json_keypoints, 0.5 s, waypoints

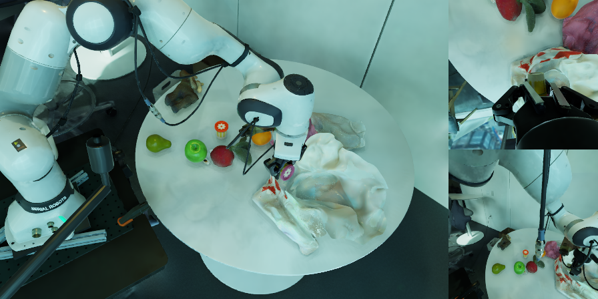R 621 -205 141, 4 1 -100, 100 9 4, 44. Camera 172 -672 999, 30 56 -77, 88 -47 0
{"arm": {"points": [616.8, -205.6, 260.5, 589.1, -208.0, 139.4, 653.2, -202.0, 141.8]}}

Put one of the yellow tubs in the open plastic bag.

{"arm": {"points": [683.4, -253.0, 242.0, 673.5, -250.3, 121.8, 696.8, -256.5, 122.2]}}
